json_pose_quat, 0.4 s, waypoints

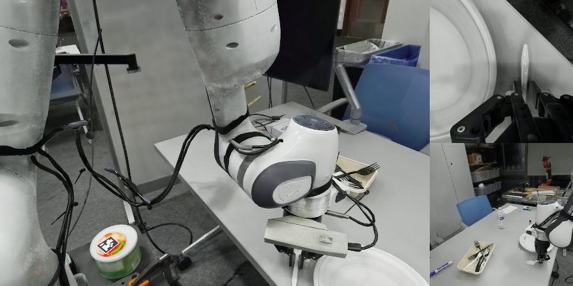R 458 -40 17, 0 1 -100, -63 77 0, 19. Camera 100 -328 572, 44 75 -49, 85 -53 -6
{"arm": {"position": [0.458, -0.040, 0.017], "rotation": [0.000, -0.337, 0.942, 0.003], "gripper": 0.019}}

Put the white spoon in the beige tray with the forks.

{"arm": {"position": [0.458, -0.039, 0.025], "gripper": 0.000}}
